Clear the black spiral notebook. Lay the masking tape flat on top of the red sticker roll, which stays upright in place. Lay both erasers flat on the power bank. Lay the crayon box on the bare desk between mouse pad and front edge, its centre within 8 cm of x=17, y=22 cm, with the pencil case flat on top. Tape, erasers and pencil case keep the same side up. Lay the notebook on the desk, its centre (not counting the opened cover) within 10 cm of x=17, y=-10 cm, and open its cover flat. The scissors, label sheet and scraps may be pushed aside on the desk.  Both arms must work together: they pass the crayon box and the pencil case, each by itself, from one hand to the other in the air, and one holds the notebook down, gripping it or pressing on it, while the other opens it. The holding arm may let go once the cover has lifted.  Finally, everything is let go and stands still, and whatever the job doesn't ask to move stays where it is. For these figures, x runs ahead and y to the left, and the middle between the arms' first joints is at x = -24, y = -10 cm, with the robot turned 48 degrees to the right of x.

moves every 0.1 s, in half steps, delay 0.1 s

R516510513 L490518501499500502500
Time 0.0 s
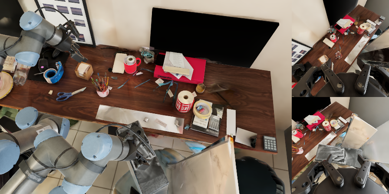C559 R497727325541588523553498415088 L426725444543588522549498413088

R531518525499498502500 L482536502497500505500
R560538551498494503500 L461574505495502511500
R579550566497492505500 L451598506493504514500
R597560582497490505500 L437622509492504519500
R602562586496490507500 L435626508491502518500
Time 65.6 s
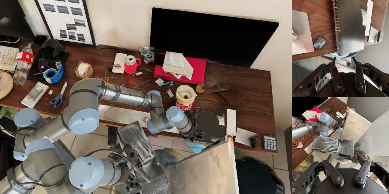C559 R490723305536591522553500415087 L573821371551585489584448482054

L507506581502476511472
L504512577501478513487
L504524548500486507488
L501530527499494504500
L506534506
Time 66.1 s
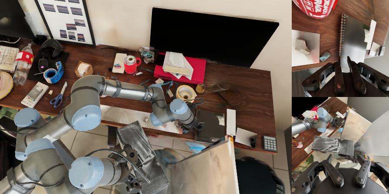C559 R490723305536591522553500415087 L574822385546589497589454494025

L505532503
L506526502
L503520502
L502514501
L502508501
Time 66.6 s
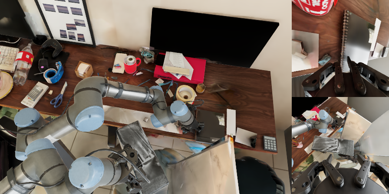C559 R490723305536591522553500415087 L575827385545589497589454494025

L502506501
L500506500
L500506500
L500506500
L500506500
L500506500
L497506501
L497506501
L497506501
L497506501
L497506501
L498504496
L497502491
L495502485
L495504478
L495504478
L495502475
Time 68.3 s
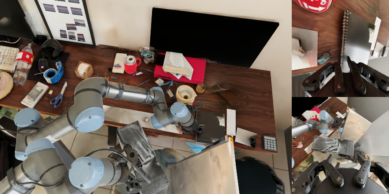C559 R490723305536591522553500415087 L575827383546589497589454494026

L494502477
L495504475
L494502480
L496502481
L495496485
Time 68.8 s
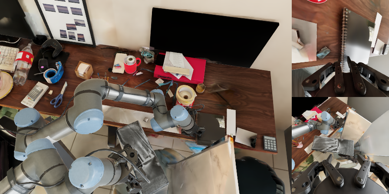C559 R490723305536591522553500415087 L575827379546589497589454494025

L498488489
L495480478499510494514
L495472468499518490514
L494476458497524486528
L495486456499524487516
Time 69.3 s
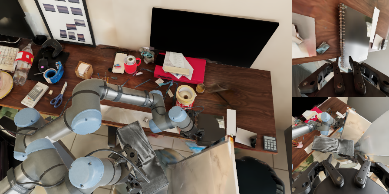C559 R490723305536591522553500415087 L574825374548587493587451488039

L497494472499516490514
L499494487501508496500
L500492500
L500492500
L502490501
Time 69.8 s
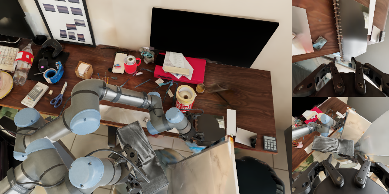C559 R490723305536591522553500415087 L573825369551585488583448481054

L502492501
L502494501
hold
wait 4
L510510499497494486508
L520518499496488473508
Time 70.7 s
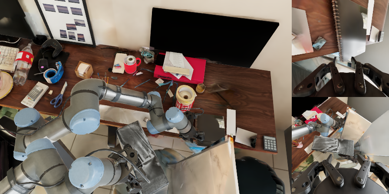C559 R490723305536591522553500415087 L574823370552584488582446481054

L524528496494488472510
L521530497494492480500
L519528496496498488500
L520524499498498489500
L521524502500500493500
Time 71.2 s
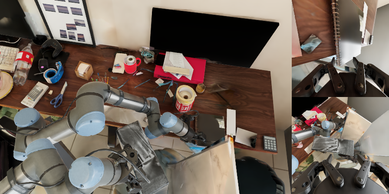C559 R490723305536591522553500415087 L579827369567574489573432488064

L521522502498500492500
L514514500498500496460
L504508501498500499460
L498504499500500500460
L498504499500500500460
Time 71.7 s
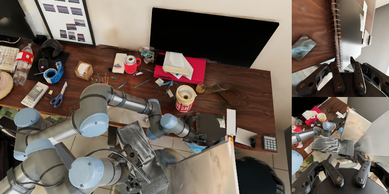C559 R490723305536591522553500415087 L582829369570571488570429489045

L498504499500500500460
L498506499501500503460
L498506499501500503460
L498506499
L498506499
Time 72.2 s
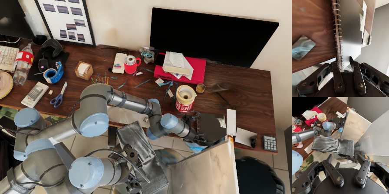C559 R490723305536591522553500415087 L582829370570571489570429489041

L498506499
L498506499
L498506499
L498506499
L498506499
L498506499
L496492499498500489490
L493478500495500478490
L493464500495500468490
L496458502495500468464
L503454499496500466469
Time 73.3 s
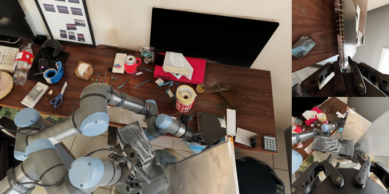C559 R490723305536591522553500415087 L581824370579560487559420490030

L504456498495500468473
L508454498494500472476
L508454503494500480479
L510448511496502488481
L507440519500502493482
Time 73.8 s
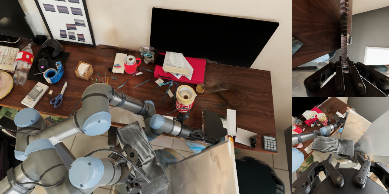C559 R490723305536591522553500415087 L583813370590542485541409494018

L506428523499504494482
L506424523500504493482
L504436519499504494490
L504444519
L502464511
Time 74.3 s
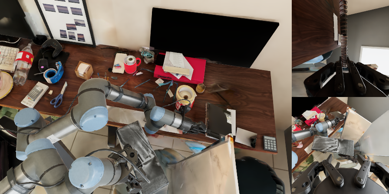C559 R490723305536591522553500415087 L584800374591538482538408493018

L501482506
L501494498
L501494498
L501494498
L500496500
hold
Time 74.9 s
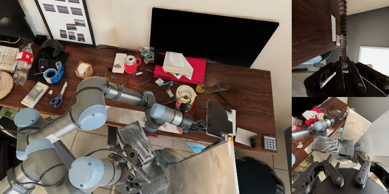C559 R490723305536591522553500415087 L584797375591538482537407493018

hold
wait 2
L494480506
L491460511
L480424523
L473402530
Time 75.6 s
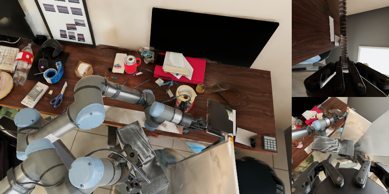C559 R490723305536591522553500415087 L583791376591537482537407493018

L457382544
L447380551
L424402565502512504490
L406422570503522507490
L388456580505534511490
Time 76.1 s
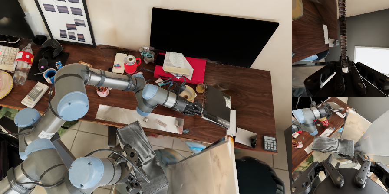C559 R490723305536591522553500415087 L571766387590538479537408491018

L381474580505538511490
L376490584506540509490
L376490584504538508490
L374492582504536508490
L375492581505536511490
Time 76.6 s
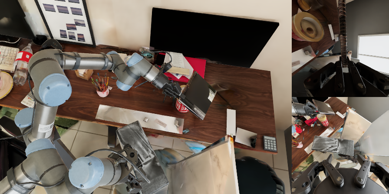C559 R490723305536591522553500415087 L544760406577546456539411475018

L370496575505538511490
L369496572505540511490
L372498564504544508490
L376500557504546508490
L396504542502552504490
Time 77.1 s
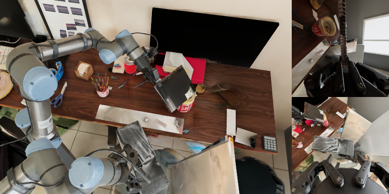C559 R490723305536591522553500415087 L515759422556553436535415460018

L413504531502554501490
L428508522500558500490
L426510521500558500490
L427512519499558502490
L426512518499558502490
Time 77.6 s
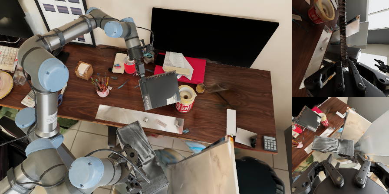C559 R490723305536591522553500415087 L496760428523555420515416447018

L428512515499558502490
L429514511499560502490
L430516509499558502490
L429514511499558502490
L430514509497558501490
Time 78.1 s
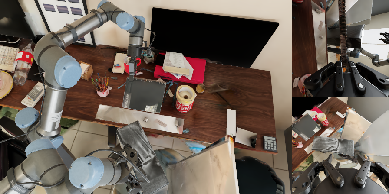C559 R490723305536591522553500415087 L479762431485555418490417446018

L428514508499560502490
L431516507499560502490
L432516508499558502490
L436518506499558502490
L437520504499558502490
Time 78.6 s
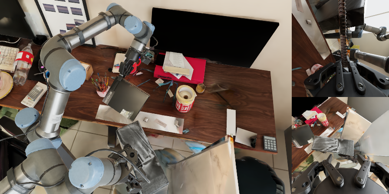C559 R490723305536591522553500415087 L464765434450555434467417456018

L440520504499560502490
L441520507499560502490
L436526506499560504490
L429530506499562504490
L416544505499566509490
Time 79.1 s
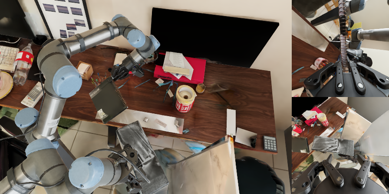C559 R490723305536591522553500415087 L450770435424555464451416476018

L407554503500572512490
L406566501500574514490
L413570501501574513490
L420572498501572513490
L423574497501574513490
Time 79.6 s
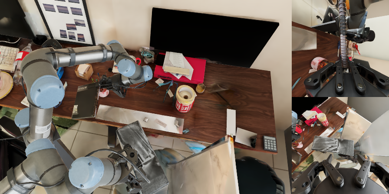C559 R490723305536591522553500415087 L431783436413548511452412503018

L439566498500570514490
L451562501501564513490
L471570505502538511490
L480584506503516509490
L496582509503500509490
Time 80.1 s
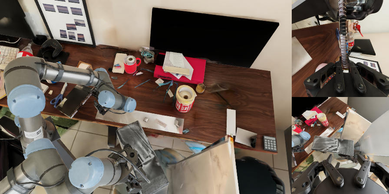C559 R490723305536591522553500415087 L420799436423540550465409521018

L501574510503500509490
L504554508503500507490
L504544505504500505490
L502532504
L502532504501502506490
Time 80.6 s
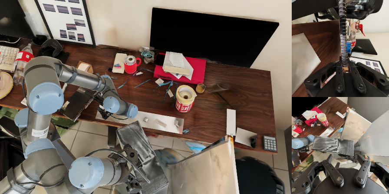C559 R490723305536591522553500415087 L420812438422536551469407518018

L501520503
L500512500
hold
hold
hold
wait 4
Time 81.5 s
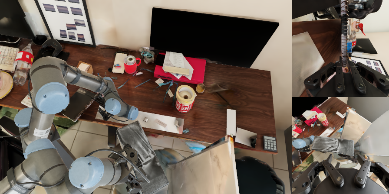C559 R490723305536591522553500415087 L420815438421534551471406518018

hold
L500510500494500491490
L503522499489500483490
L504530498485498476514
L502530497485498476500
L501530496484498473506
L499528497484500473500
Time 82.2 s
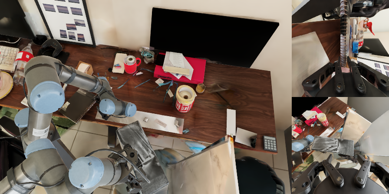C559 R490723305536591522553500415087 L421821438427549548459413526029

L496520502483500475505
L492512504485500476511
L488502507483500475523
L489498505484500473512
L493498503483500472518
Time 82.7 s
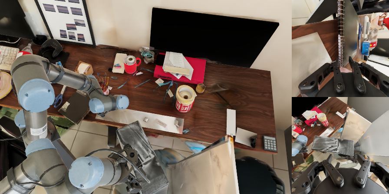C559 R490723305536591522553500415087 L420824438439568540442427536043

L500500500483500472506
L512498493479500470507
L519492489479500470500
L517494489487500480500
L506496494494500491500
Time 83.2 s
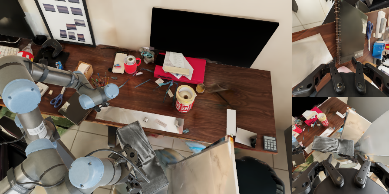C559 R490723305536591522553500415087 L422823438456585529428448546056

hold
hold
hold
hold
R497504519501496506500 L500480500
R495508540501492510500 L500460500
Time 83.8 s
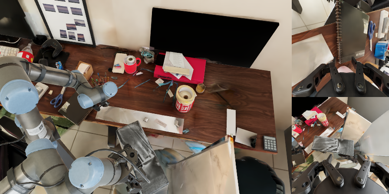C559 R490723305536591522553500415087 L422823437458587527427450547056

R490516582500482519500 L502418501
R486522606497478522500 L502394501
R483526632497472529500 L493368507
R481528638497472529500 L484364513
R481528645498470532500 L464392529483494482500
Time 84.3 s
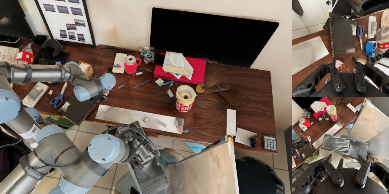C559 R487728326517595525565509424087 L421802437458587527427450547056

R479530644498470532500 L451428538465486465500
R473530643498470532500 L438470543444478447494
R466534640498470532500 L436488539436476441494
R453538634498468532500 L430504548430474435490
R448542631497468534500 L424512553431474433500
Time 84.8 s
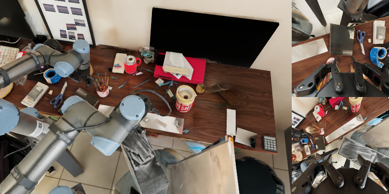C559 R481735358486596524576526441087 L409790445488599490411494546050

R433546624499474531500 L429520554431474433493
R425548621504482527500 L434524550431474433500
R415550612509490523500 L439536546441478444494
R409554606510494521500 L436548547451482454500
R400558594510496521500 L455578533475492476500
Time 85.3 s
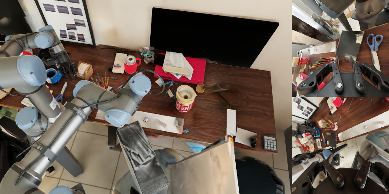C559 R465746386462590523577544455087 L394796456539574446418554515041

R394558588510496521500 L471600522489496491500
R390560581510496518500 L491592506
R387560577510496518500 L494568501
R385562573510496518500 L501532498
R385562570510496518500 L500514500
